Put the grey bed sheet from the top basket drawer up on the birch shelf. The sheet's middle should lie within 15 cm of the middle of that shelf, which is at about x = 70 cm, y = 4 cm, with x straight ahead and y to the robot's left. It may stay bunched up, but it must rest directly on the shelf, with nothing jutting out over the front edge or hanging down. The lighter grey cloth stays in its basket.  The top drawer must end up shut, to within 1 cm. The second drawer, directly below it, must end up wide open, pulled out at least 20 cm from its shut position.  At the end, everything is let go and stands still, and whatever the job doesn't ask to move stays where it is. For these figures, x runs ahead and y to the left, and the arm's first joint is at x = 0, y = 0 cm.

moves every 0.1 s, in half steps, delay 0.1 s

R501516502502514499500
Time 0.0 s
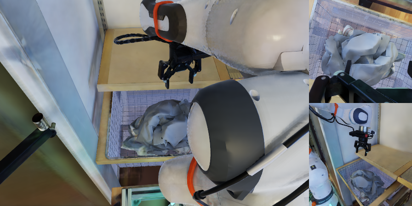C553 R524645374504597475405495468088e538548276

R503532505505530497500
R505546508507542496500
R506554510507548496500
R505556508507552496500
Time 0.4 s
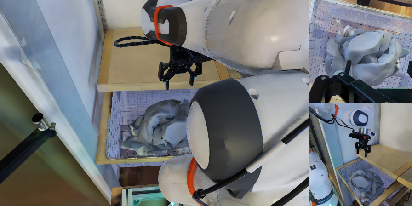C553 R525650375502597476402498482088e537548277

R504556510507554496500
R502554511508554495500
R502554511508554495500
R504554510508552495500
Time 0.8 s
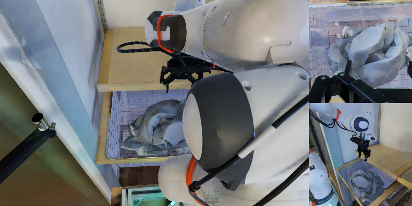C553 R525657376500598478400501504088e537548278

R504554510508552495500
R505554511508554495500
R505554511508554495500
R504554510508554495500
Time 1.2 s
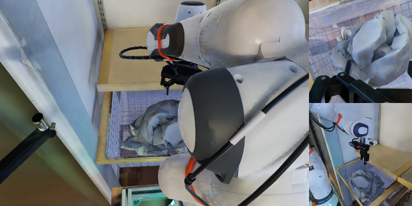C553 R526665377498598483404503529088e535548280

R505554508508554495500
R505554508507554496500
R506554510507554496500
R506554510507554496500
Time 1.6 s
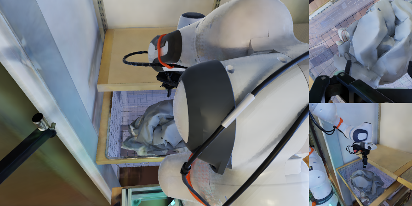C553 R527674379497599487417504555088e534548283

R506556510508554495500
R506556510508552495500
R505556508508552495500
R505556508507554496500
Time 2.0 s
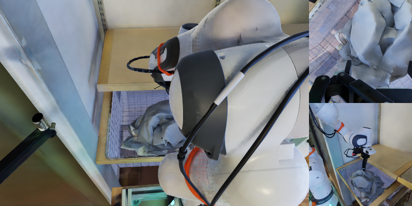C553 R528682380497600492433504574088e533547288

R505556508507554496500
R504540507505540497500
R504536507505536497500
R505532508505534497500
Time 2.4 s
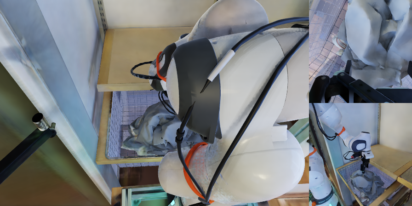C553 R528688381498600495451503587088e533547293

R507532507505532497500
R508526505503524498500
R508522505503520498500
R508520505503520498500
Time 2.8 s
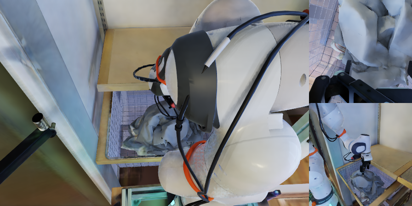C553 R529692382498600497462502593088e533548296

R508520505502520496500
R508522505502520496500
R508524505502520496500
R508520505502518496500
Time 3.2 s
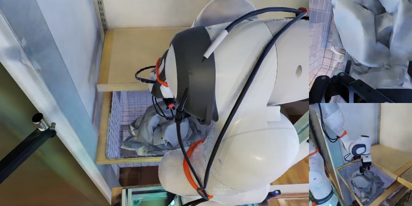C553 R529695382499600498471501596088e533548299

R508514502502512496500
R507508500501506497500
R506504501
R506502501
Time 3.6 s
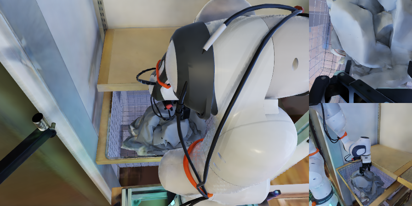C553 R529696382499600499475501597088e533548301

R506502501
R506502501
R506502501
hold
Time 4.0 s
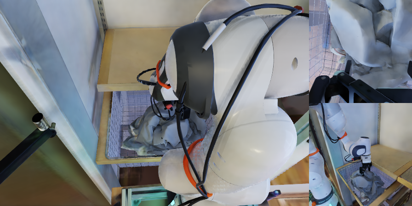C553 R530696383500600499476501597088e533548301

hold
hold
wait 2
R499530498
R499560498
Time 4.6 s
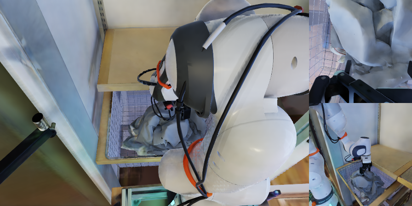C553 R530697383500600499476501597088e533549303

R499572498
R497588499
R497596502
R498588504
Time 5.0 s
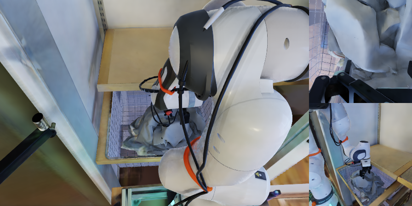C553 R530706382501600500475500597088e535550311

R502582506
R503572512
R503558517
R501550516
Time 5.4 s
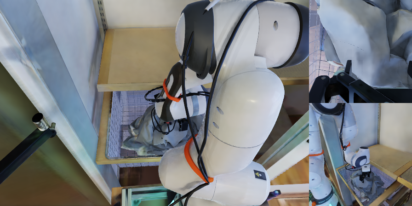C553 R530717380500600499476501597088e538555324

R501542516
R501538516
R501536513
R503536512
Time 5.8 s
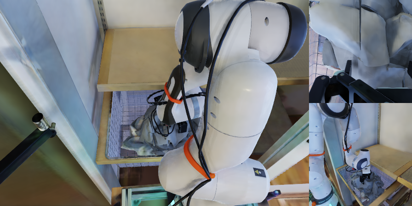C553 R529722381500600500476500597088e538558330

R505534511
R506532513
R506530513
R504524514501500497460
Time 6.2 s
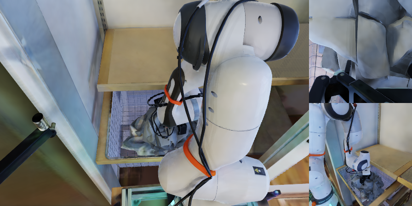C553 R529725381499600499476501597088e538560334

R504516514501500497460
R504512514501500497460
R506508513501500497460
R506508510501500497460
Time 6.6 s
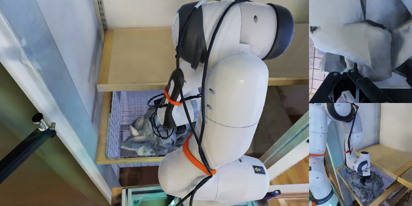C553 R529727381499600500476500597062e538562336

R508506509501500497460
R509508506499500498460
R507508503499500498460
R504506500497500499460
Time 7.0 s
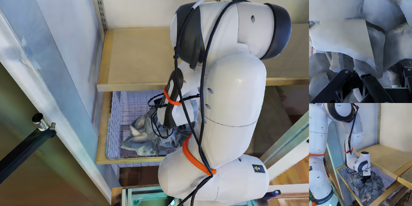C553 R529727382500600500476500597043e537562337

R503502501497500499460
hold
hold
hold
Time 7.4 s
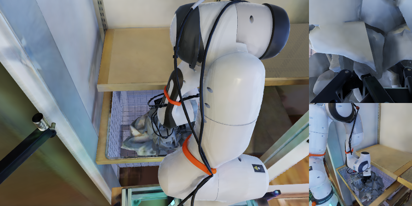C553 R529728383500600500476500597043e537563337

hold
hold
hold
hold
hold
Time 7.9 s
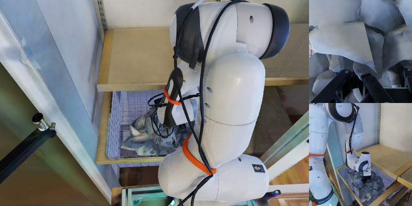C553 R530728383500600499476501597043e537563337

hold
R501500497
hold
hold
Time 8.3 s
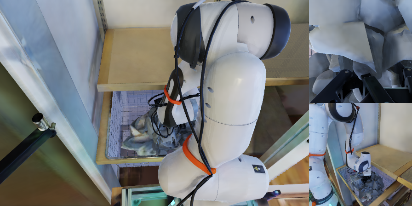C553 R530728383500600499476501597043e537562337

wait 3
R497470481497500499490
R494442464494500499490
R491414449492500498490
R491392442492498498490
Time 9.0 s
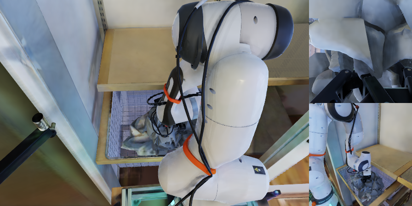C553 R529726380500600494477505597043e537560332

R492374443493498497490
R495366444497496495490
R499364446497496495490
R500366448498496494490
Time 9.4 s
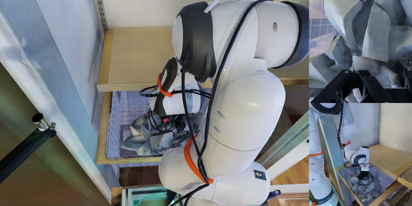C553 R526712372499599486477513596043e535552315

R502362454501498494490
R499358461502498496490
R495348470505498497490
R494340475508498497490
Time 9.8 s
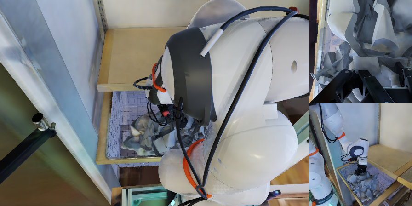C553 R526695366500598481476518595043e531548293

R494334487511498498490
R494330499512500497490
R493328507513500499490
R489328512512500500490
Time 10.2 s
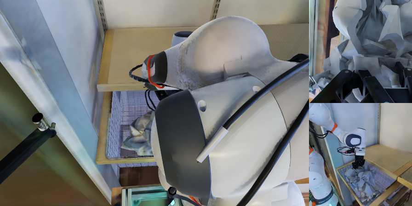C553 R526677363502598481476519595043e528550274

R489330512511500502490
R489332512510500501490
R489334516510500501490
R490334521510498501490
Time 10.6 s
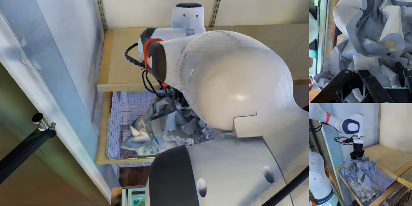C553 R525655364501598482477518596043e527553260

R492338531512498500490
R493342542512500500490
R494350554516500499490
R496356562515500498490
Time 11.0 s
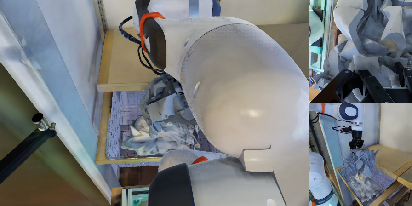C553 R522635366500599485475515596043e527555257

R496360569517502497490
R497362573515504498490
R502396560512504497490
R507430545508506497490
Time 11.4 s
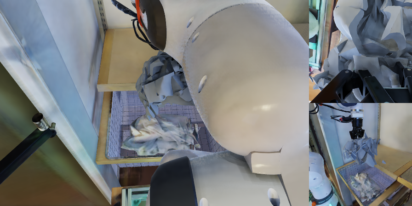C553 R519616374499600492473507596043e527554259

R512460530504506495490
R514474522502506496490
R513476518504506495490
R513474518504506495490
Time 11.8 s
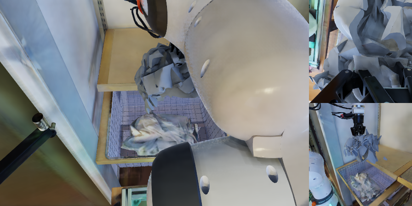C553 R519614376499600492473507596043e527553261

R511476514505506497490
R505482508
R500492504
hold
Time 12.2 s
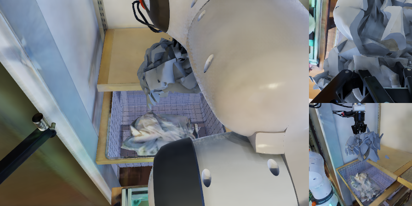C553 R521610378500600494477506597043e528553262

R497504499
R496504498
R496504498
R496502498
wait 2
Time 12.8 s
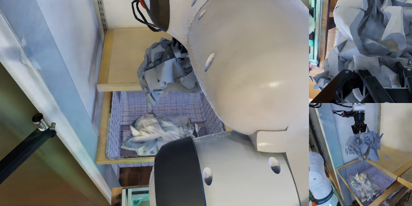C553 R520611378501600494476506597043e528553262

hold
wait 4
R497500528503498501490
R493500559507498500490
R490498582509496499490
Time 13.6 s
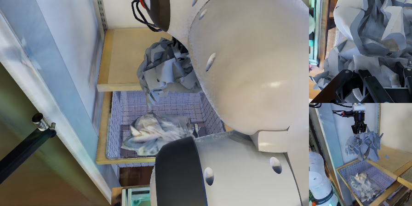C553 R520611378500600494476506597043e528552263

R487496603510496501490
R485494614510496501490
R482494613510496501490
R482492618512496500490
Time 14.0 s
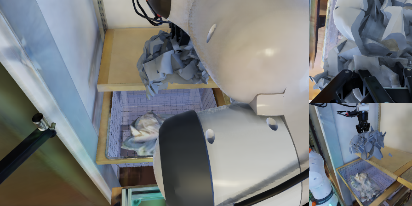C553 R519611389500600498475502597043e529550270

R481492619512496500490
R483490615512496500490
R483490615512496500490
R485490618512496500490
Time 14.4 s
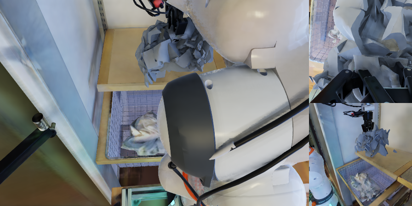C553 R517610403500600503473497596043e530548281

R485490614512498500490
R484490617513498501490
R483490619513498501490
R485490614511496502490
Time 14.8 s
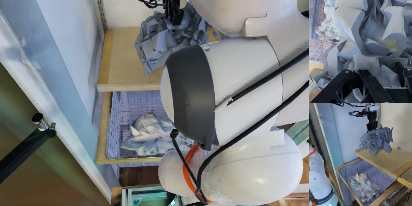C553 R516610416500600507472493596043e531548291

R484490617513496501490
R484490621513496501490
R484490617513496501490
R482500618514496503490
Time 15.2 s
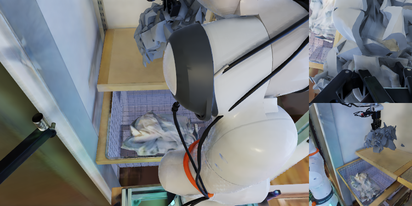C553 R514610430500599512470489595043e532548302

R482512618514496503490
R482518611514496503490
R483538596512496504490
R483556584509498504490
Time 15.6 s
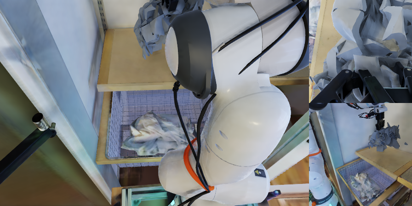C553 R513613445500599517468484593043e533551314

R486546563507498503490
R487556546506498501490
R488564536507500503490
R491548527507500503490
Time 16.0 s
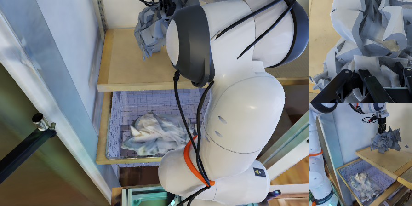C553 R512623451499598518468483593043e534553320

R492558517506500501490
R495560510
R494562506
R496546505
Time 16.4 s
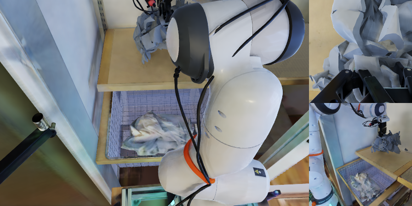C553 R512630453499598518468483593043e534554322

R497540502
R498534504
R498532504506498501490
R498530504
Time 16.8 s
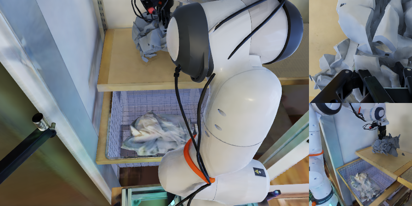C553 R511636453499598518468483593043e534555323

R498528504
R499528503
R500526504
R500526504
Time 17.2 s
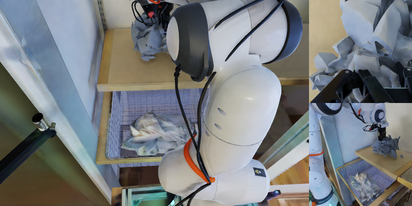C553 R511640453499598518468483593043e534555324

R500522504
R499518503
R499514503
R497512502
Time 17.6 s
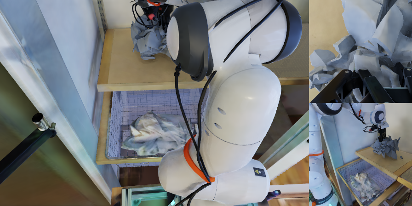C553 R511641453499598518468482593042e534555324

R497512502
R497512502
R498510501
R500508500
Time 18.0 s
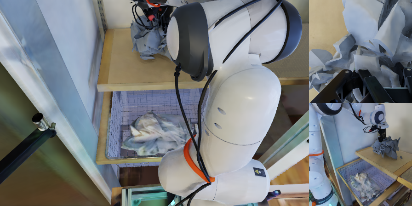C553 R511642454499598519468481593042e534555324

hold
hold
hold
R502496499
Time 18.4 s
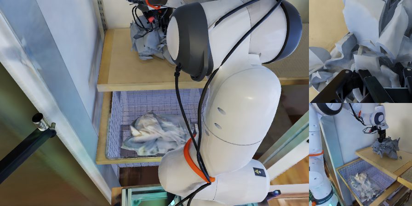C553 R511643454499598520467481593042e534555324

R502496499
R502496499
R502496499
R502496499
R502496499
R502496499
R502496499
R502496499
R500496500
hold
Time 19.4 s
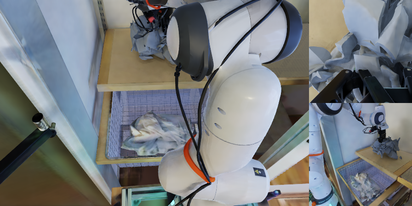C553 R511643454499598520468481593042e534555324

hold
hold
hold
hold
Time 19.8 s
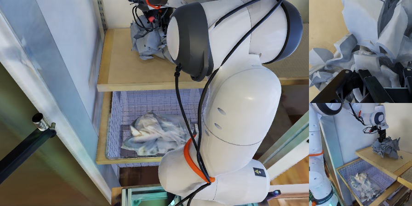C553 R511643454499598520468481593042e534555324

hold
R499500498500500500540
R499500498500500500540
R499500498500500500540
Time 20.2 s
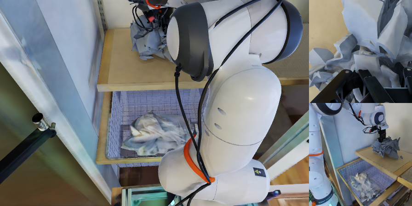C553 R511642454499598520468480593049e534555324

R499502498498500501539
R499506498498500501530
R499508498498500501521
R499508498498500501512
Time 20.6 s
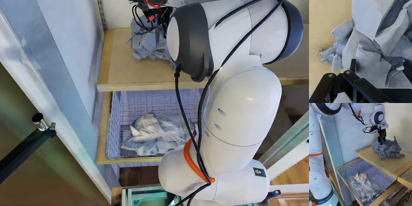C553 R511642454499598521468480592085e534555323

R499508498
R499508498
R499506498
R500504500
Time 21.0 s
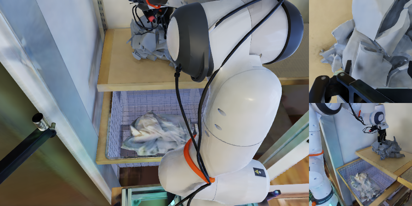C553 R511642453499598520468480593088e534555323

hold
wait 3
R500462493
R501424483
R502386473
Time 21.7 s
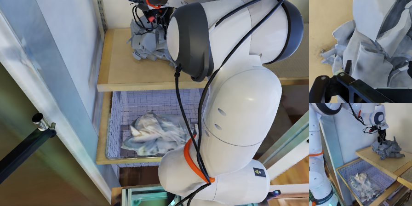C553 R511642453498598520468480593088e534554323

R504360462
R505350456
R504352455
R505396466
